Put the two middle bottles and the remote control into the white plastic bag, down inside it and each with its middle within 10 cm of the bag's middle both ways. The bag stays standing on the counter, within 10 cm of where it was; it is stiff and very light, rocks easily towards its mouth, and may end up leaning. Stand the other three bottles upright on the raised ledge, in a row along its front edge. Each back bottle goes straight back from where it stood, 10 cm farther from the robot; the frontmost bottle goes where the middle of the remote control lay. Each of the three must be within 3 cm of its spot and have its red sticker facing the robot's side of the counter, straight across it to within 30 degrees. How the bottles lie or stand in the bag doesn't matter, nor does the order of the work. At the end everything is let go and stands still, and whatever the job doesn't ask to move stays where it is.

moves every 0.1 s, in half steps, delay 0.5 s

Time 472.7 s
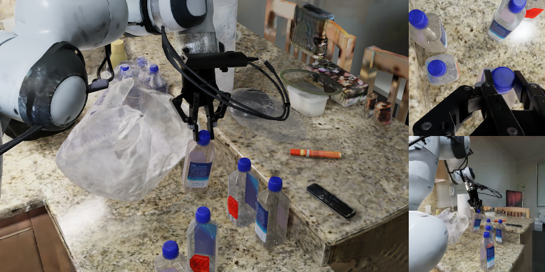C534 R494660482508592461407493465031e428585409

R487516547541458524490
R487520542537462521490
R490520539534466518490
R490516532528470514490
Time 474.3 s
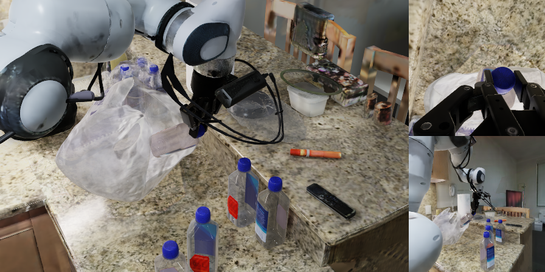C534 R491668498483598511435497424031e427581400

R498486520507490501490
R499486518505492502490
R502488514505494502490
R504492509
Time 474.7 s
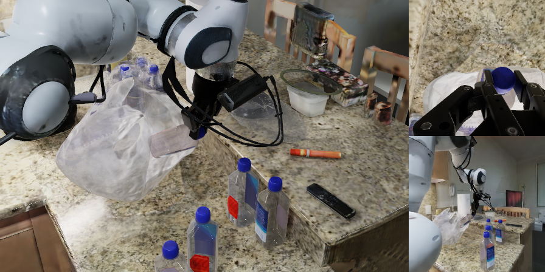C534 R491669499482598512436498423031e427581400

R502496506
hold
hold
R497500497
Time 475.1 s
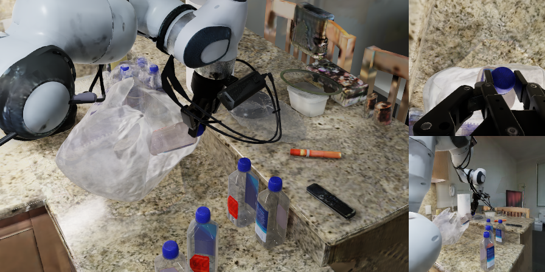C534 R491668500481597514439500421031e427581400

R496500495
R496498495
R498498496
hold
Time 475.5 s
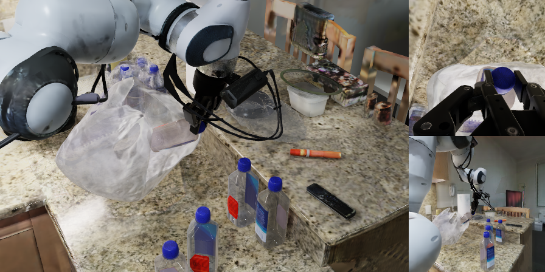C534 R491667502481597516440501420031e428581401

hold
hold
R485516511502498504490
R468534522503494507490
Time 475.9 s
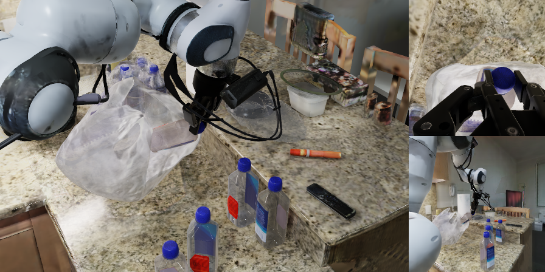C534 R491667502480597515440500420031e429582401

R453552537507490512490
R443568546508488514490
R441576551511486515490
R457562542510490509490
R459562541510490509490
R457562542510490509490
R448568546514490512490
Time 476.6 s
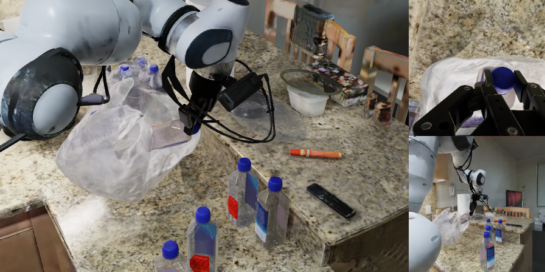C534 R487670504475596516442498418031e430582402

R444576547514490512490
R441582546513490514490
R451574538511490511490
R452576535512492512490
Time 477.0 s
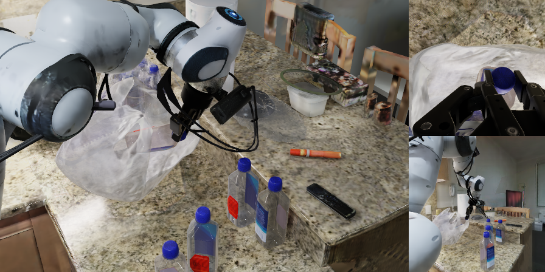C534 R479679510467593518447497415031e433585405

R453576533512492512490
R461564525508494510490
R465562521508496508490
R469554519508496508490
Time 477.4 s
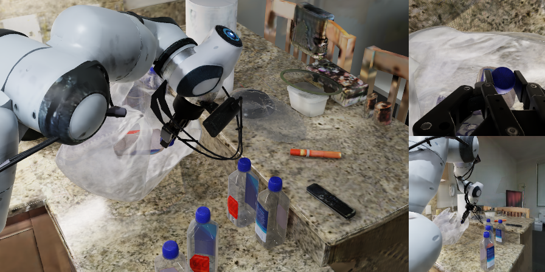C534 R471688516458588521452498412031e437588408

R472548516507498506490
R476544515506498504490
R482536510
R484532509504498500490
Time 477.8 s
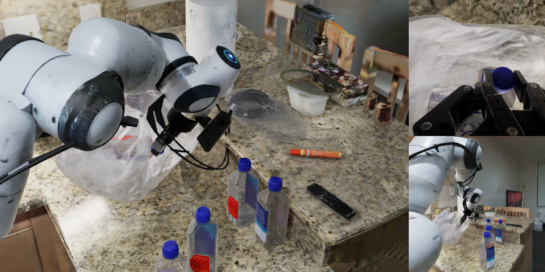C534 R464697520450584522456498410031e441592411

R485528506504498500490
R483528507
R483530507504500500490
R483530507504500500490
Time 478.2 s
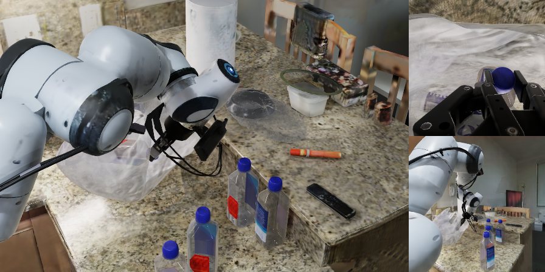C534 R461702522446581524457498410031e443595413

R485530506504500500490
R488526503502500499520
R492522501502500499520
R494516500501500497520
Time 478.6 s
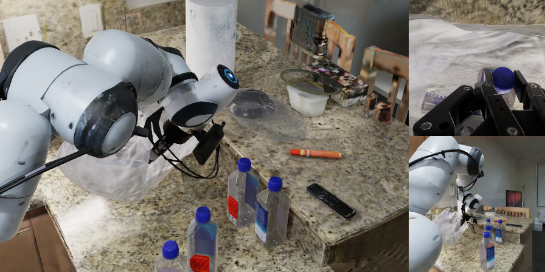C534 R459704523444580524458498409031e445596414

R496514502503500497512
R496514502
R496514502
R496514500
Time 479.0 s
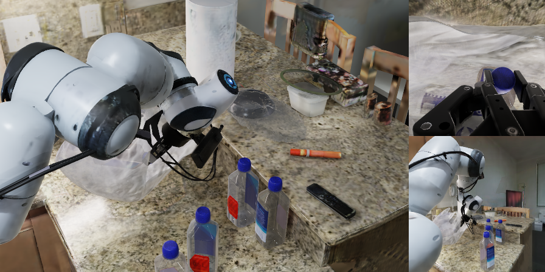C534 R458706524443578525458498409034e446597414

R495510498
R497506497
hold
hold
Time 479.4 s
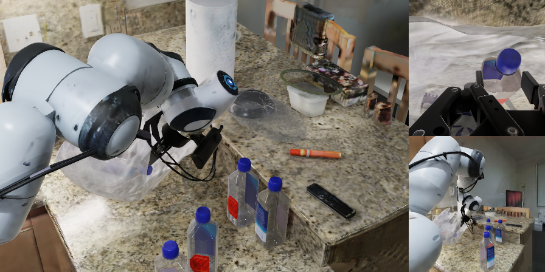C534 R458707524443578525458499409051e446598415

hold
hold
hold
hold
